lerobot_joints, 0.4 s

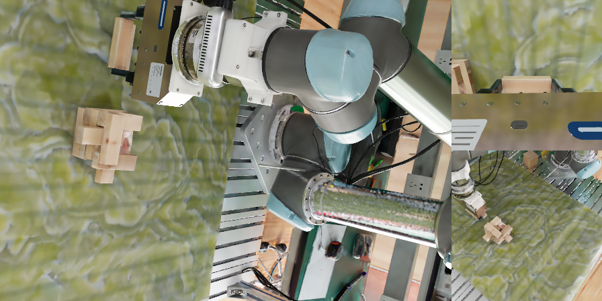R joints -24 -77 101 -115 -90 -22, 552 -117 42, 0 0 -100, -1 -100 0, 74. Camera 1069 -63 640, -80 10 -59, -59 -17 79
{"j1.pos": -23.7, "j2.pos": -77.2, "j3.pos": 100.5, "j4.pos": -115.2, "j5.pos": -89.5, "j6.pos": -21.9, "grip.pos": 67}

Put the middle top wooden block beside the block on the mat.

{"j1.pos": -23.7, "j2.pos": -76.4, "j3.pos": 101.5, "j4.pos": -116.8, "j5.pos": -89.5, "j6.pos": -21.9, "grip.pos": 56}
